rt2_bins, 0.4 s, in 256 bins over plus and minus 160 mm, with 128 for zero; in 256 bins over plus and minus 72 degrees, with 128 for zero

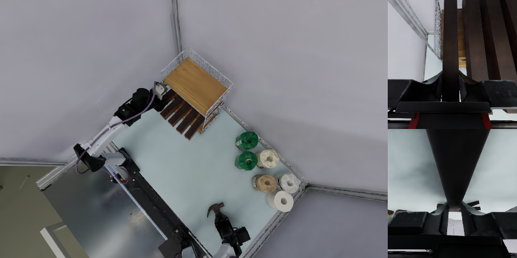R 247 -316 20, 8 21 -97, -96 27 -2, 29. L 416 379 269, 85 9 -52, 10 -99 -1, 33. Camera 295 -15 1124, 16 19 -97, 77 -64 0

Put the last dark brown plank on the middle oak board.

0 128 128 128 128 128 128 255 128 128 128 128 128 128 255
